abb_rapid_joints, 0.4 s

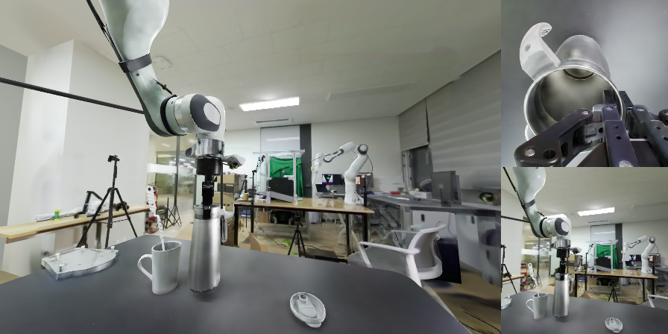R joints -7 15 12 -120 -3 133 -123, 570 43 241, -3 0 -100, -78 -63 2, 6. Camera 189 -275 343, 90 42 8, 42 -91 1
MoveAbsJ [-7.4,15.1,12.1,-119.7,-2.5,132.6,-123.2], vmax, fine, tool0;
g_MoveTo 6.4;

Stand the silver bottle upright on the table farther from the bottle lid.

MoveAbsJ [-8.0,-0.4,13.2,-139.5,2.0,138.5,-126.5], vmax, fine, tool0;
g_MoveTo 0.4;
